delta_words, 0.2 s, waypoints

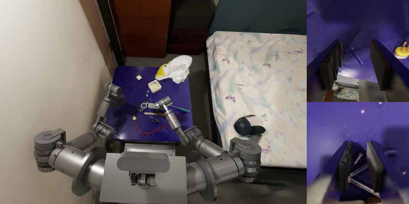R 59 1378 544, 5 94 33, 99 0 -15, 17. L -298 1295 479, 10 95 -30, 95 0 31, 30. Camera 1398, 1 92 40, 100 -1 0

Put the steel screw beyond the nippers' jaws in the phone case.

R right 1 down 4 near 1 tipaway 0 L right 0 open 1
